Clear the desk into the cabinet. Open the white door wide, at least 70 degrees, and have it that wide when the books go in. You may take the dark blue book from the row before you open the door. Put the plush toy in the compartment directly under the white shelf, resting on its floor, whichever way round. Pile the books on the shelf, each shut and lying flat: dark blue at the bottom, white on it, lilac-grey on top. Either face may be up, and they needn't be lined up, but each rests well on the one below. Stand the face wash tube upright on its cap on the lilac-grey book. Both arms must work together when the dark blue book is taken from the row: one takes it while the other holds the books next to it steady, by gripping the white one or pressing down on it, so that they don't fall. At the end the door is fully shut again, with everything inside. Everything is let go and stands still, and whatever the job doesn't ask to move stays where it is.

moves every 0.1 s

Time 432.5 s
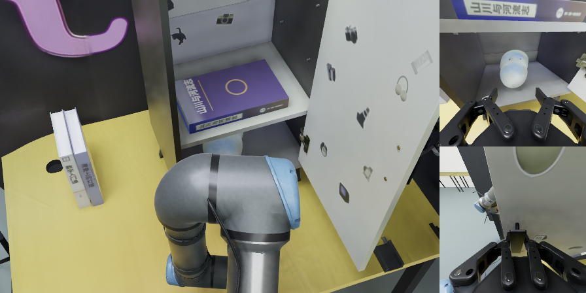C550 R589688402423557472466500594033 L506774454487535593599500513087

L502499490
L501499492
L501495492
L502491490
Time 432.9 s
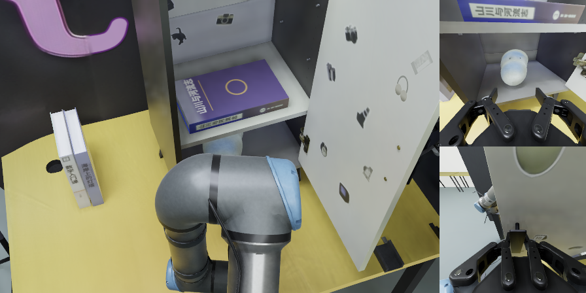C550 R589688402423557472466500594033 L506774451487535593599500513087

L502487489
L502487489
L502488490
L502493494
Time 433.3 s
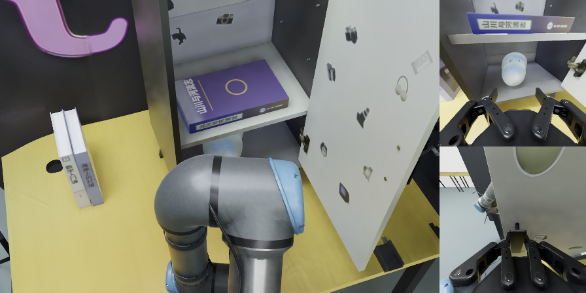C550 R589688402423557472466500594033 L507769447487534593599500513087

L501497498
hold
hold
L489503498500499499500
L463510492498498498500
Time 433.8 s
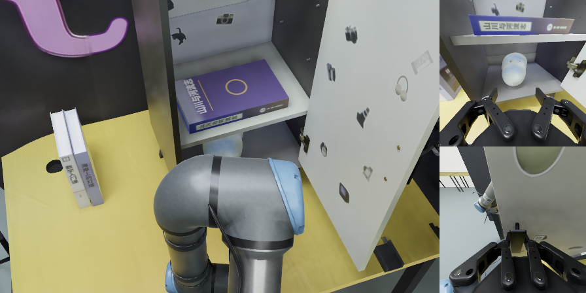C550 R589688402423557472466500594033 L505769447487535593599500514087

L431517481497497496500
L412521469496496495500
L413517460497496494500
L430510460497496494500
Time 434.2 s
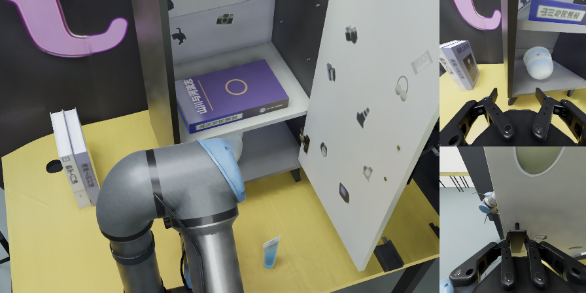C550 R589688402423557472466500594033 L476775437485539591598494519087

L455504471498498496500
L481502486
L495501496
hold
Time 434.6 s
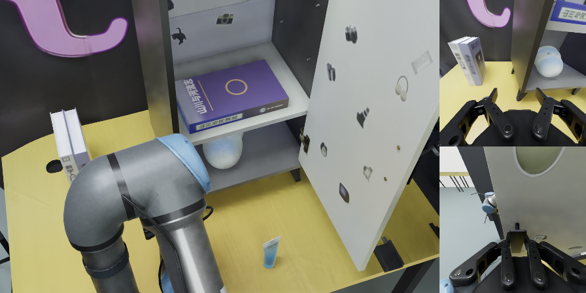C550 R589688402423557472466500594033 L468776431485541590598492520087

hold
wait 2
L492502504501499500500
L471506514503499501500
L440512526506498502500
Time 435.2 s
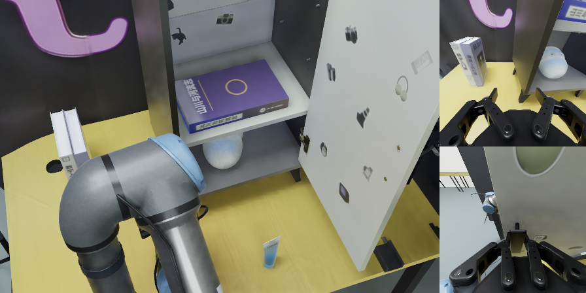C550 R589688402423557472466500594033 L462777435484539591598492521087

L411517529508497504500
L392520524509496505500
L385522512509496507500
L390522500508497508500
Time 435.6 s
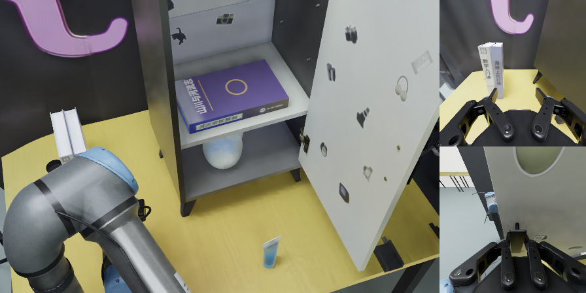C550 R589688402423557472466500594033 L424784443478527594597496524087

L409519492507498507500
L440512491504499505500
L473506495
L494502498
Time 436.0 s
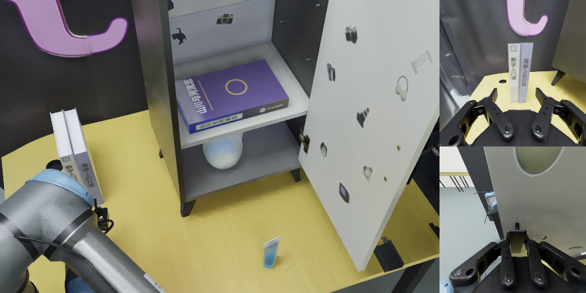C550 R589688402423557472466500594033 L404788441475521595597500525087

hold
hold
hold
L498499506500499500480
L496497511500499500480
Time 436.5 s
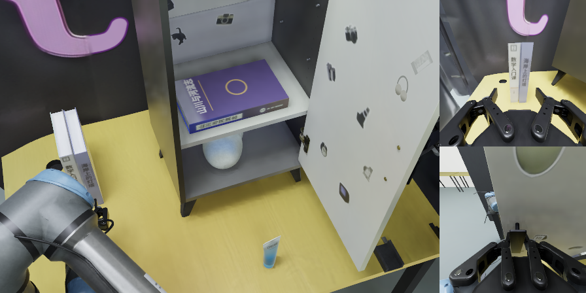C550 R589688402423557472466500594033 L404788442475521594597500526080

L495495516500500500480
L496495511500500500495
L496495511
L496495512
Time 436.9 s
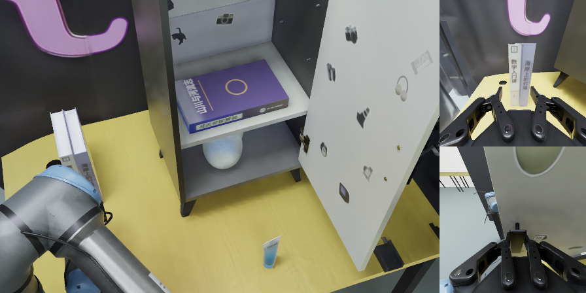C550 R589688402423557472466500594033 L402787446474521594596500526067

L495494516
L497496511
L496496511
L496496513
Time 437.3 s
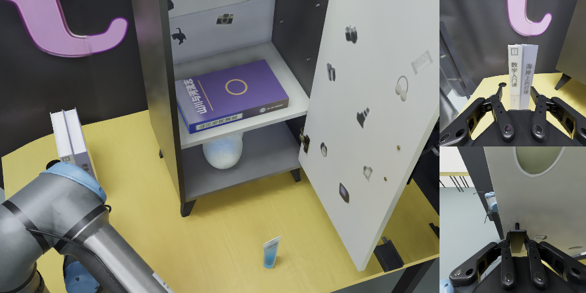C550 R589688402423557472466500594033 L401786450474521594596500526067

L494495517
L497497511
L496497511
L496498513
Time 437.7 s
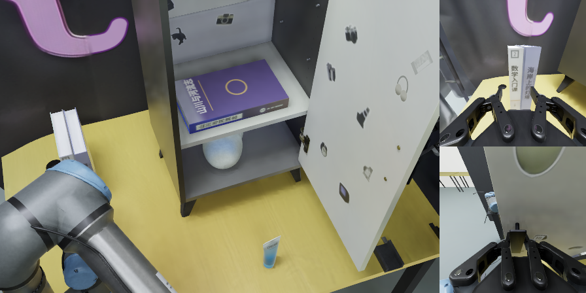C550 R589688402423557472466500594033 L400786455474521594596500526067

L495498517
L497499511
L497499510
L497500511
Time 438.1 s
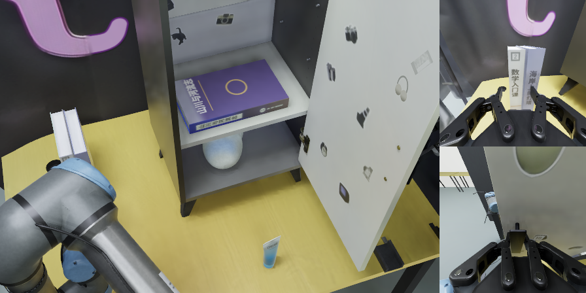C550 R589688402423557472466500594033 L399785459474521594596500526067

L496500515
L496500515
L496500515
L496500515
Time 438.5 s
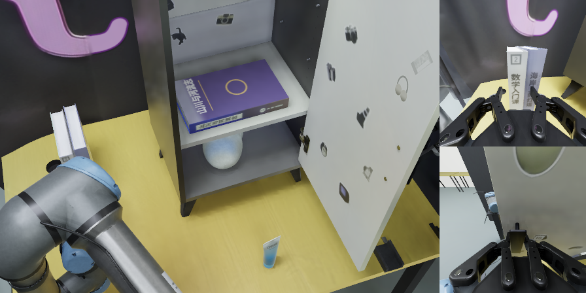C550 R589688402423557472466500594033 L397785465474521594596500526067

L496501514
L496501514
L496500514
L496500515
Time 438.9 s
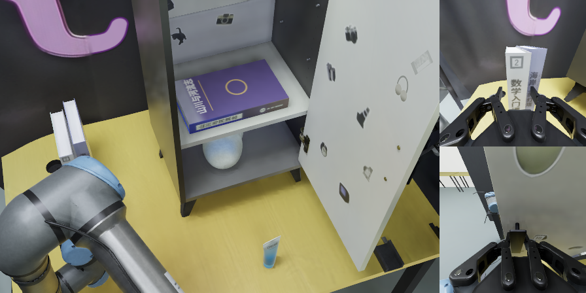C550 R589688402423557472466500594033 L396785470474521594596500526067

L497500512
L498501509
L499500505500500500460
L499500504500500500460
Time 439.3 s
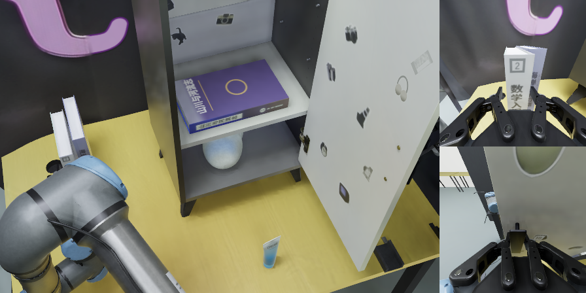C550 R589688402423557472466500594033 L395785472474521594596500526067

L500500502500500500460
L500500501500500500460
L501501501500500500462
L501501501500500500462
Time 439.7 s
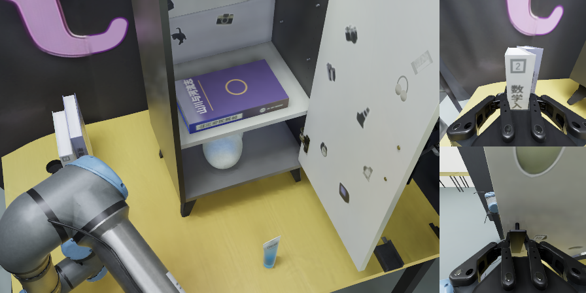C550 R589688402423557472466500594033 L395785473474521594596500527038

L501501501500500500462
hold
L500496497500499499490
L499491494500498499490
L499486491500497499490
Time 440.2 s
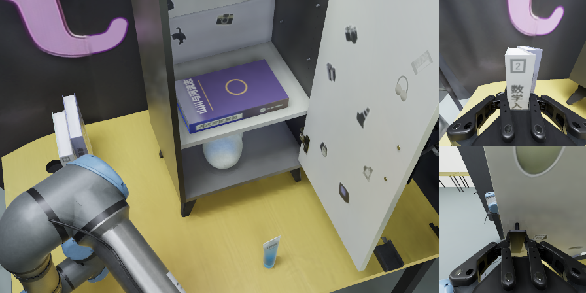C550 R589688402423557472466500594033 L395784472473522594596500528038

L497482491500497500490
L497485493
L496487491499494500490
L496490489499490500490
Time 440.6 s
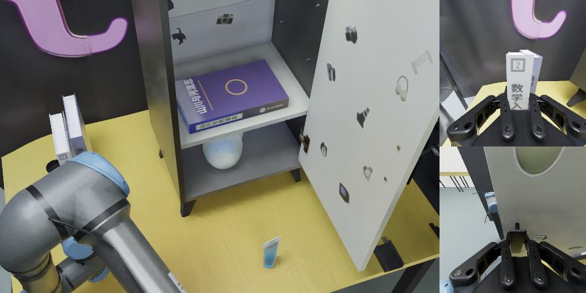C550 R589688402423557472466500594033 L394780468468523592594499533038

L497488485498487500490
L499491491499492500490
L499491491499489499490
L498493491499486499490
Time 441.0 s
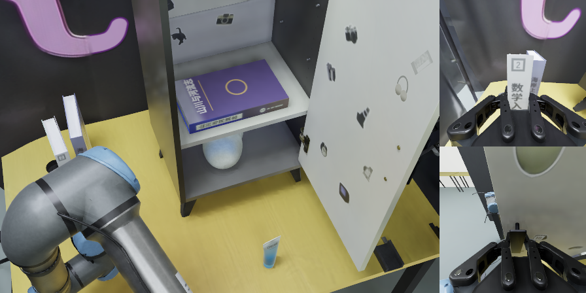C550 R589688402423557472466500594033 L393778464456525586589500546037

L499493491499487499490
L499494492499488500490
L499494492499486499490
L499495493499488499490
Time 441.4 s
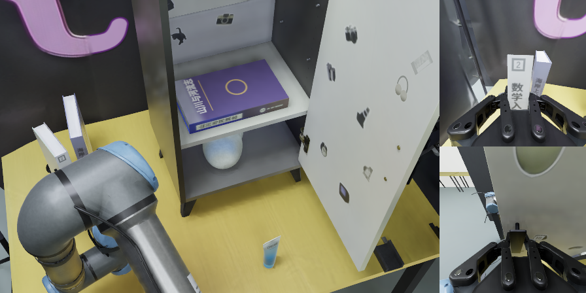C550 R589688402423557472466500594033 L393777461442527577580500561037

L499494493499488499490
L499495493499487499490
L500495493499487499490
L499491492499494500490
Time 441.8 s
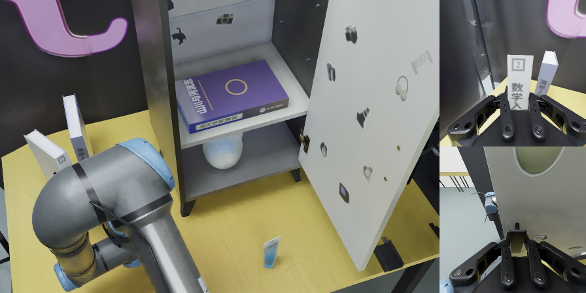C550 R589688402423557472466500594033 L393777458432530567570500571037

L499487491
L499484489
L499484489
L499484490
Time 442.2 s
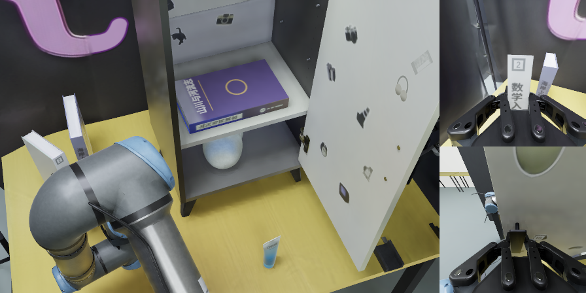C550 R589688402423557472466500594033 L393773455432530567570501571037

L499488494
L499492498
L499496500
L499496500
